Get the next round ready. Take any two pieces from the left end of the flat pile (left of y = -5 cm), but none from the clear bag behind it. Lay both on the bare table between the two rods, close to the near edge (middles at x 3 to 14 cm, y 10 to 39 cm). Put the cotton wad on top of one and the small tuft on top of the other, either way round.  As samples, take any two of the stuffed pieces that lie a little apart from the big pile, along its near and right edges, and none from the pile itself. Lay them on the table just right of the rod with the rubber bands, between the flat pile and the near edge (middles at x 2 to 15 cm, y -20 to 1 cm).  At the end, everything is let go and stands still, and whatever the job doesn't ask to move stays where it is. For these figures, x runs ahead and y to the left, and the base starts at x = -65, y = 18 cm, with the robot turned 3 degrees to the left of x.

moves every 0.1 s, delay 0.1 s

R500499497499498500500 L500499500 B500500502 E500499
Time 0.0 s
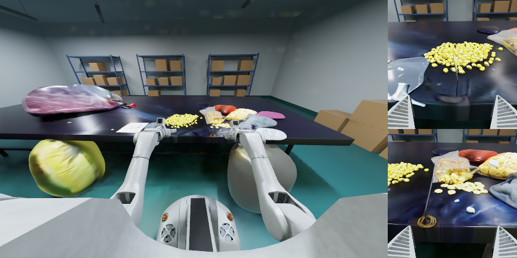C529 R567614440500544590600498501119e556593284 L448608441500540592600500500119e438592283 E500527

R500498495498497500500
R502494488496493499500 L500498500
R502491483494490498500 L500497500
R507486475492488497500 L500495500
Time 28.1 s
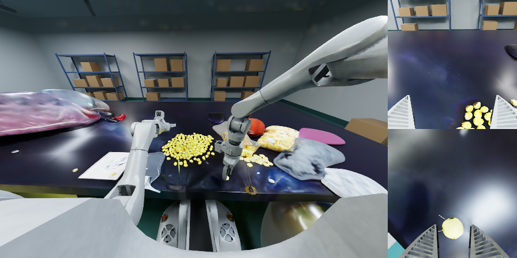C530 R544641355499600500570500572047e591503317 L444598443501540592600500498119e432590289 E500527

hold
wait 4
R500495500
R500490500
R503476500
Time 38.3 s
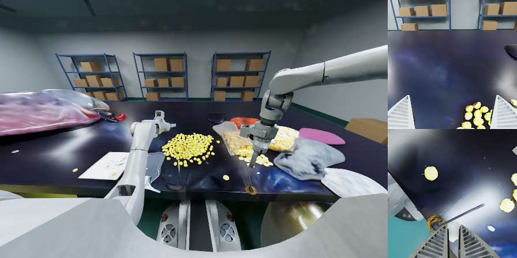C530 R569615348499600498565502576015e614503297 L444598443502540592600500498119e432590289 E500527

R466508510502503499500
R468509508
R472518504500502500500
R474522504e481498517
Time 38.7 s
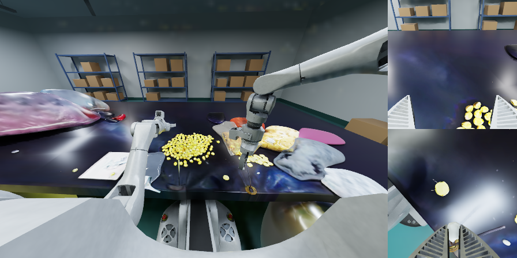C530 R557618351500600500568500574015e606500305 L444598443502540592600500498119e432590289 E500527

R479522503500502500500e482499515
R486515503
R490514502
R492515501
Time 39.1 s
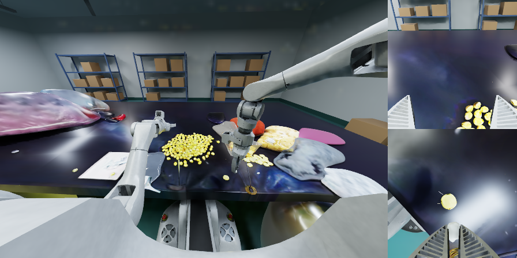C530 R551624351500600500569500573015e601500309 L444598443501540592600500498119e432590289 E500527

R493514501
R494512500
R495510500500502501500
R495508501
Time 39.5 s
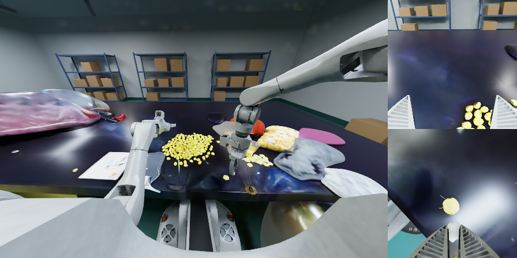C530 R549629352500600500569500572015e600502311 L444598443501540592600500498119e432590289 E500527

R497506501
R497507501
R498508501
R498508500
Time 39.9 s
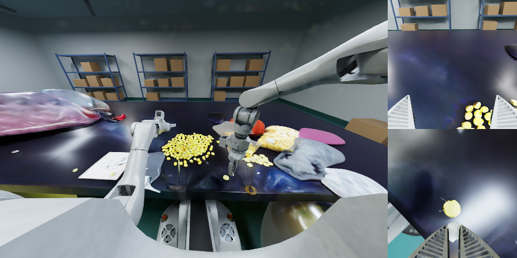C530 R548631352499600500570501572015e599503312 L444598443501540592600500498119e432590289 E500527

R499506501
R499504501
R499502501
R500502502
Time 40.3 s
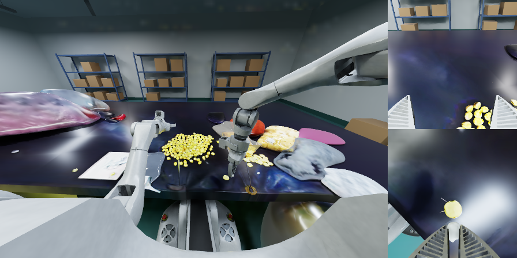C530 R548632352499600500570501572015e599504312 L444598443501540592600500498119e432590289 E500527

R499502501
R499502501
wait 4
R496501503
R492502506
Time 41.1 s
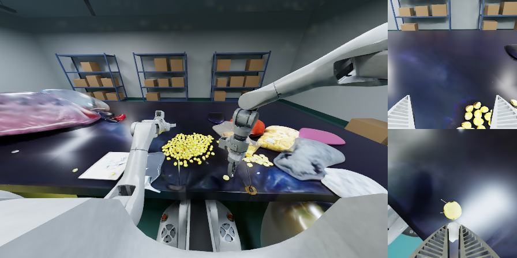C530 R548632352499600500570501572015e599504312 L444598443501540592600500498119e432590289 E500527

R489507507
R489510506
R491511503
R492509503
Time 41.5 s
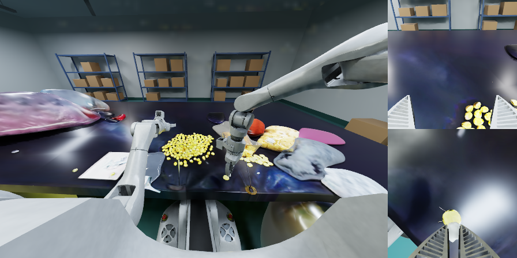C530 R545636354500600500570500571015e596506315 L444598443501540592600500498119e432590289 E500527

R494505502
R496504501
R497505501
R498506502
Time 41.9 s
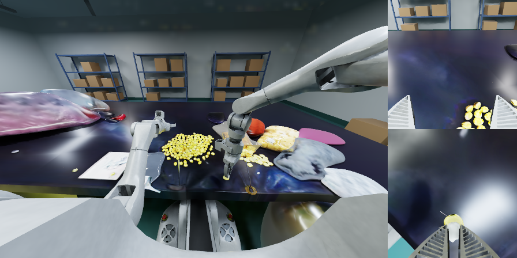C530 R544638355499600500570501571015e595508316 L444598443501540592600500498119e432590289 E500527

R498506501
R498505501
R499504501
R499502501501499500523
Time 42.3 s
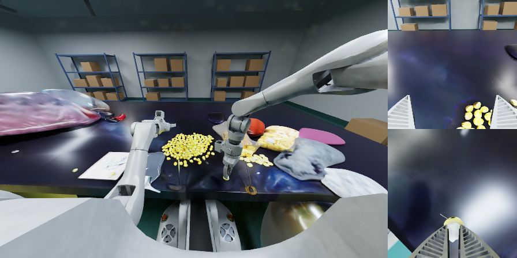C530 R544640355499600500570501571015e594509317 L444598443501540592600500498119e432590289 E500527

R499501501500499500523
R500500500500499500514
hold
hold
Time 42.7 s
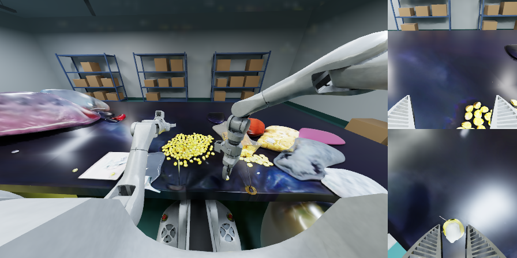C530 R544641355499600500570501572036e594509317 L444598443501540592600500498119e432590289 E500527

hold
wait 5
R499493500
R499487500
R498479502
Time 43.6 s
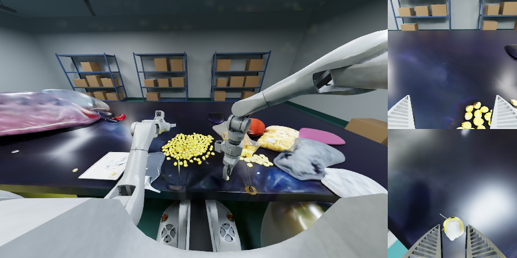C530 R544639355499600500569500572036e594508316 L444598443501540592600500498119e432590289 E500527

R496475503
R489482509501501500514
R483492514501501500514
R477498520501500501508
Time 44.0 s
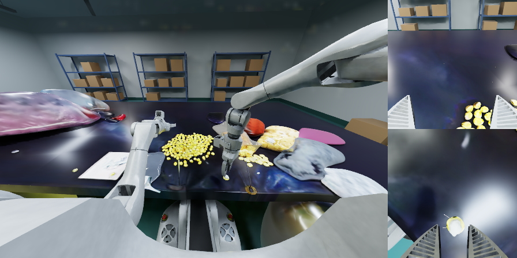C530 R540632358499600501570500572048e591505317 L444598443501540592600500498119e432590289 E500527

R472502520
R477503516
R476503516500500500500
R472503518500500501500
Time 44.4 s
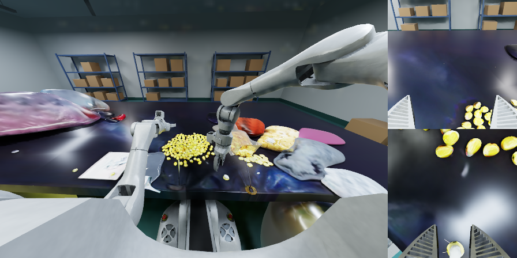C530 R531631366498600502570500572048e582507322 L444598443502540592600500498119e432590289 E500527

R469503521501500501500
R481503513
R479503513
R476502516500500501500
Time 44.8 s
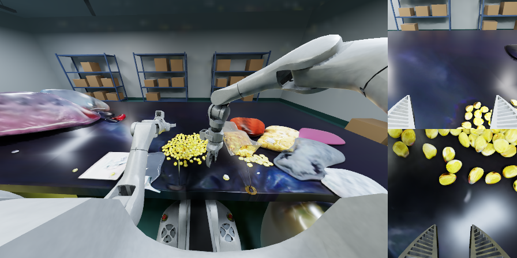C530 R522631373497600503570500572048e573510325 L444598443501540592600500498119e432590289 E500527

R475503517
R482503511
R485503508
R487503508500500501500
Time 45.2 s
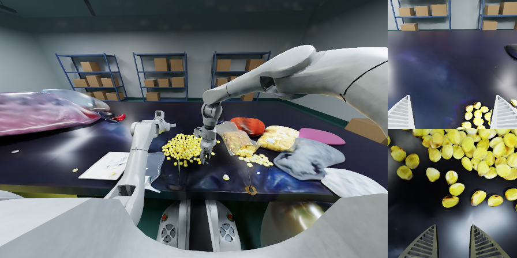C530 R514631379497600504569500572048e564514327 L444598443502540592600500498119e432590289 E500527

R488503507
R490502505
R491502504e488499500
R493502503e489497500
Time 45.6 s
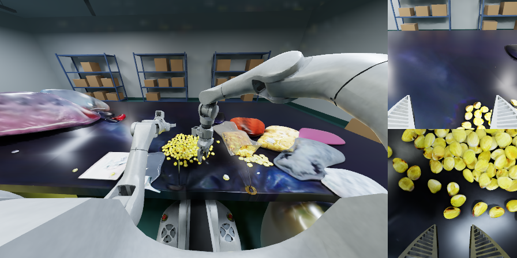C530 R511632381496600503569501572048e559516327 L444598443501540592600500498119e432590289 E500527

R492499507
R492499507
R494501506
R497503502
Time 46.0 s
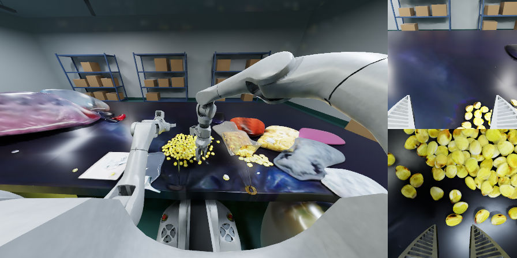C530 R507631384495600504569500572048e555516327 L444598443501540592600500498119e432590289 E500527

R500503501e499498500
R502503500e502496500
R498499502
R498498503
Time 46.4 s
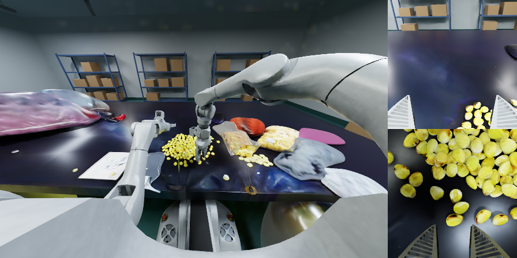C530 R508632383496600503569500572048e554516327 L444598443501540592600500498119e432590289 E500527

R499499502
hold
hold
hold
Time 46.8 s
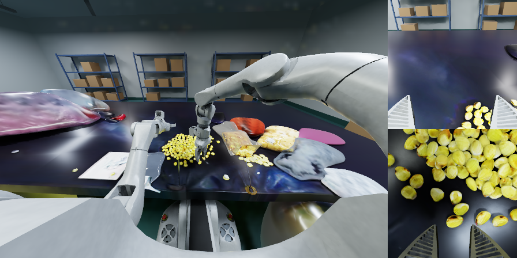C530 R507632384496600504569501572048e554516327 L444598443501540592600500498119e432590289 E500527

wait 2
R499504501
R498508502
R498518500
R499525499e499515501
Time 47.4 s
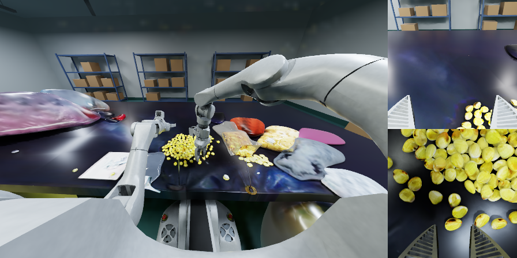C530 R507634385495600504570500572048e553518327 L444598443501540592600500498119e432590289 E500527

R500523498
R499516497
R500512497e503505500
R501510498
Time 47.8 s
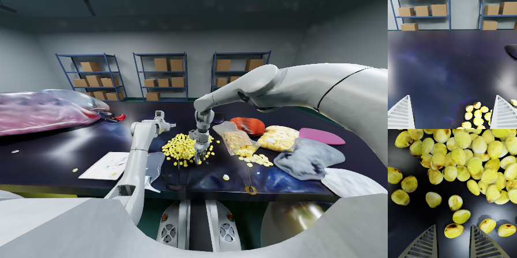C530 R507640385496600504569500572048e552521327 L444598443501540592600500498119e432590289 E500527

R500506498500500501495
R500504497500500501495
R501502498500500500495
R499500499500500500495
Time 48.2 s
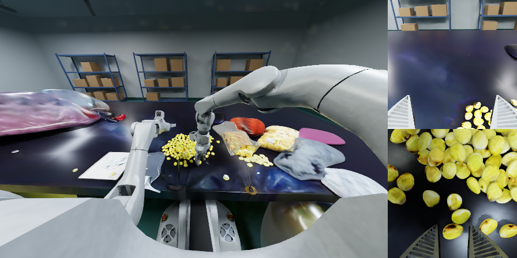C530 R507642385495600505569500572043e553522327 L444598443501540592600500498119e432590289 E500527

R498500499500500500495
R498500499500500500495
R498500499499500500495
R499500499499500500495
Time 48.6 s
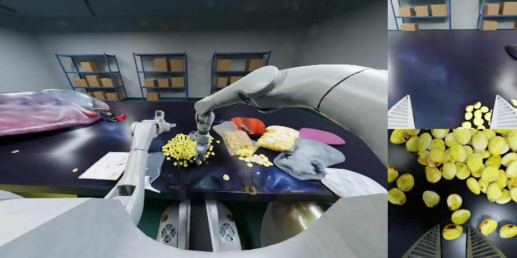C530 R507642385495600505570500572036e553522327 L444598443501540592600500498119e432590289 E500527

R502502498500500500495
R502502497500500500495
R499500500500500500495
R499499501500500500495
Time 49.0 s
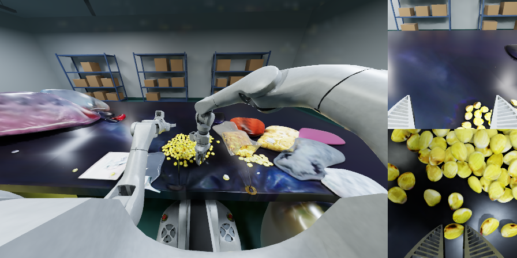C530 R507642384495600504570500572028e553522327 L444598443501540592600500498119e432590289 E500527

R501500500500500500495
R502501499500500500495
R501501500500500500495
R499500501500500500495
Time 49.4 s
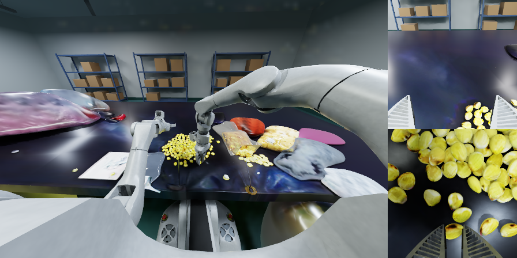C530 R507642384495600504570500572024e553522327 L444598443501540592600500498119e432590289 E500527

R499494501500500500509
R501490500
R501479500
R500471500
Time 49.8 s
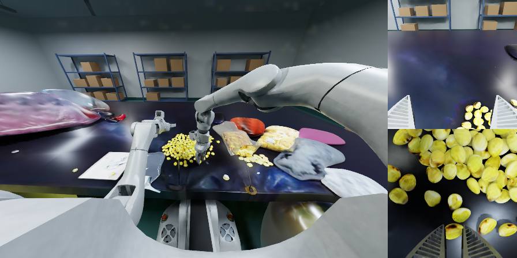C530 R507639384496600504569500572024e553520327 L444598443501540592600500498119e432590289 E500527

R499471500
R499475500
R499486499
R499494499
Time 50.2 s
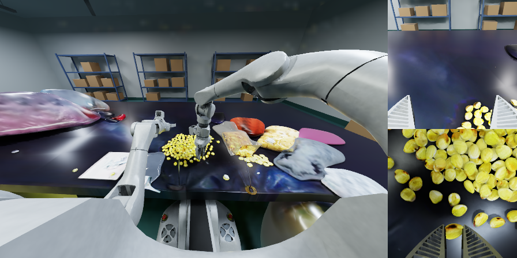C530 R507630385495600505569500572024e553515327 L444598443501540592600500498119e432590289 E500527

R499498499
R499498499
R499498499
R499498500
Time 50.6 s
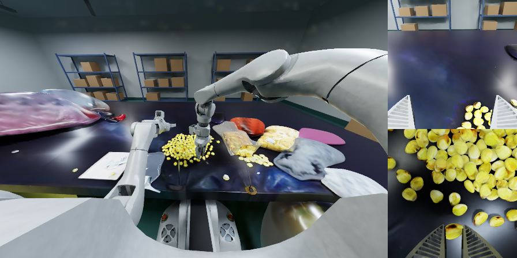C530 R507630384495600504569500572024e553514327 L444598443501540592600500498119e432590289 E500527

hold
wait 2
R504494499
R509487498
R520472496500502500500
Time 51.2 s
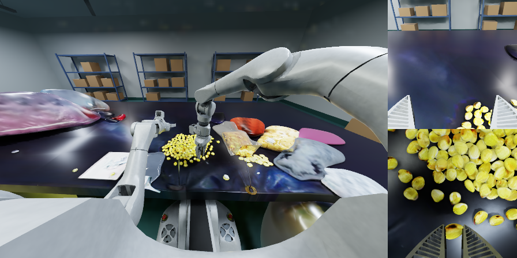C530 R508627384495600504569500572024e556510326 L444598443501540592600500498119e432590289 E500527

R529461494
R534465495500503500500
R534475495500503500500
R535482493500503499500
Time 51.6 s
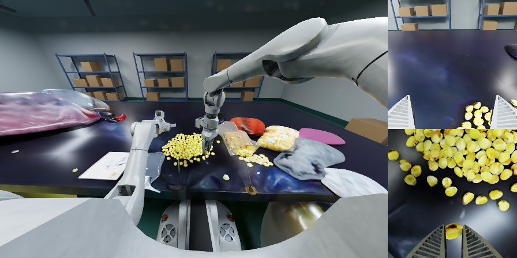C530 R519615381495600503572501570024e565500324 L444598443501540592600500498119e432590289 E500527

R526488496
R527494495500502499500e517484491
R534499493500503499500e522485490
R535497493500503500500
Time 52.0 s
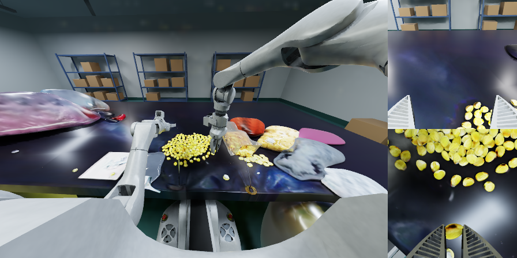C530 R531612377497600503574500567024e574495321 L444598443501540592600500498119e432590289 E500527

R524498496
R525499496500502500500
R531501494500503500500
R538500492500503500500
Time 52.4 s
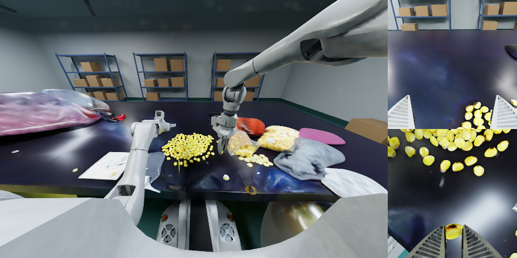C530 R542612375497600502576501565024e582492317 L444598443501540592600500498119e432590289 E500527

R525500496
R524500496501502500500
R531501494500502500500
R538500493500503500500
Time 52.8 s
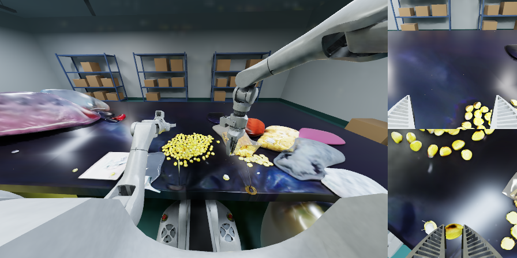C530 R552612372497600502577501563024e589491313 L444598443501540592600500498119e432590289 E500527

R524500495
R524500494500502500500
R531501493500502500500
R537500491500503500500
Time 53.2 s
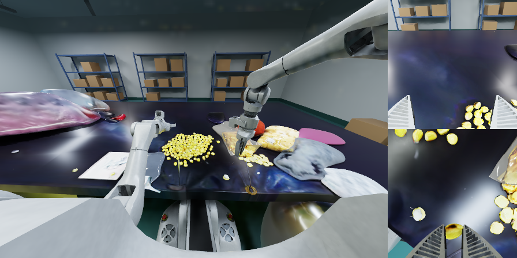C530 R564612369498600502579500561024e596490309 L444598443501540592600500498119e432590289 E500527

R523500495
R523500495500502500500
R531501492500502500500
R537500490500503500500
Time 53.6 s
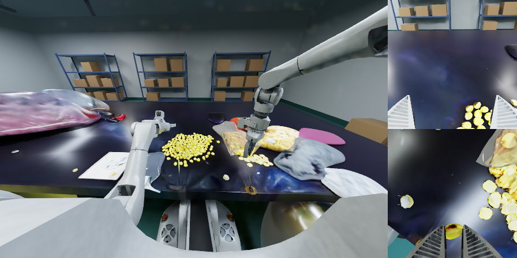C530 R577612366498600502581500558024e604491303 L444598443501540592600500498119e432590289 E500527

R523500494
R523500494500502500500
R531501492499502500500
R536501491499503500500
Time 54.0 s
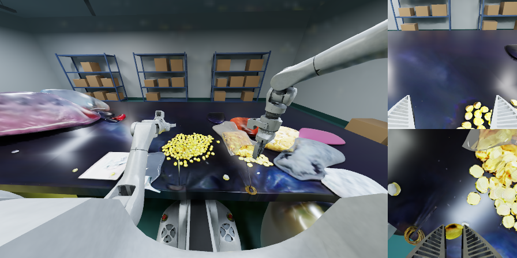C530 R588612363499600501583500556024e609491298 L444598443501540592600500498119e432590289 E500527

R524500495
R524504495500503500500e514511488
R531509493e517516486
R535512489499503500500
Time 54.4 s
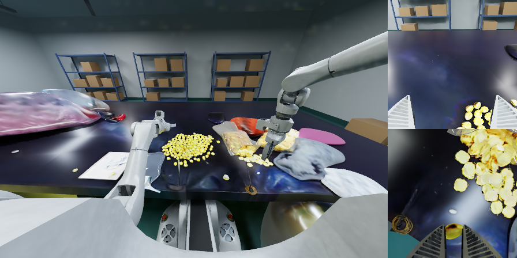C530 R599613361499600502584500554024e614494293 L444598443501540592600500498119e432590289 E500527

R525510490499503500500
R522513495
R526520496501502500500e512521490
R529524493500503500500e513526489
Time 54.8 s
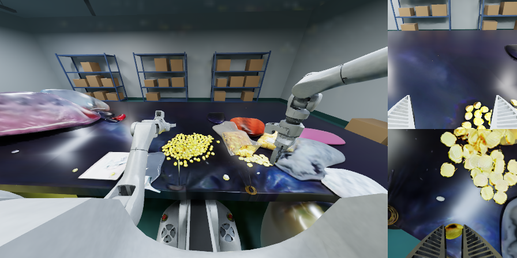C530 R610618359500600502586499552024e618499289 L444598443501540592600500498119e432590289 E500527

R520521490498503501500
R516525491
R516529495500501500500
R517531492e506524496
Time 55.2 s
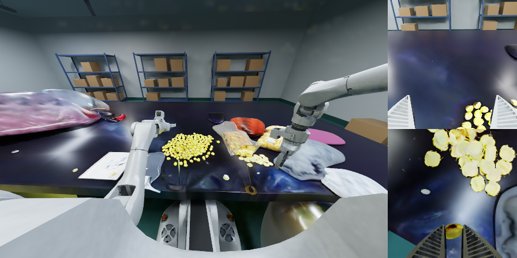C530 R617626356499600501587500549024e621506287 L444598443501540592600500498119e432590289 E500527

R512521494e505521496
R506520493
R504520494
R504519497
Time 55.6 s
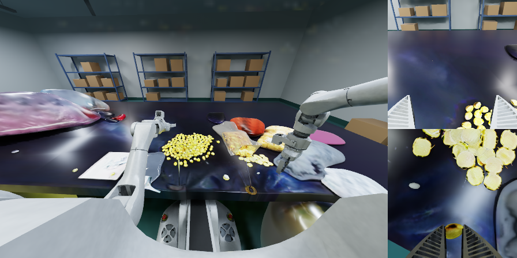C530 R620634355499600501587500549024e622512286 L444598443501540592600500498119e432590289 E500527

R503515498499501500500
R503512499
R502509499e501509500
R501508499e501509499
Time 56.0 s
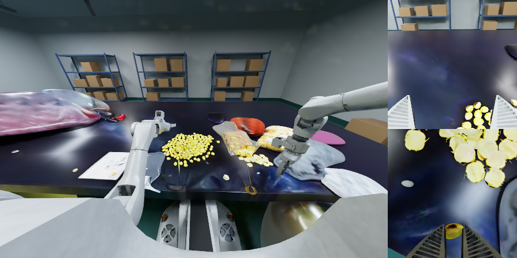C530 R621637356499600501588500548024e622514287 L444598443501540592600500498119e432590289 E500527

R502511494
R501511496
R502507499
R501506499
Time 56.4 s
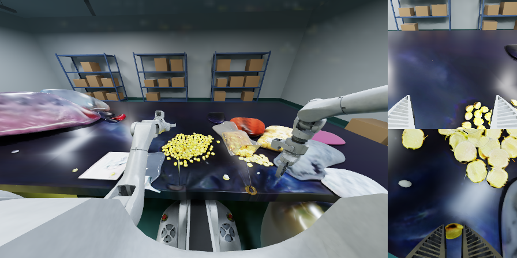C530 R621640355499600500588501548024e622516287 L444598443501540592600500498119e432590289 E500527

R500506500
R500505500500500500521
R500504500500500500521
R501503500500500500513
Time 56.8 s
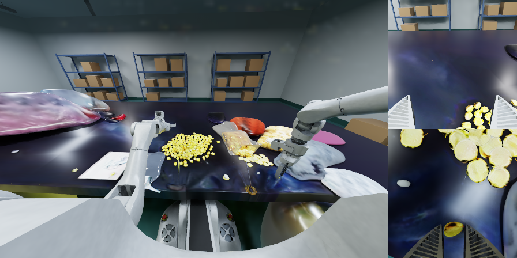C530 R621641355499600500588501548042e622516287 L444598443501540592600500498119e432590289 E500527

R500502500
hold
R500502500
hold
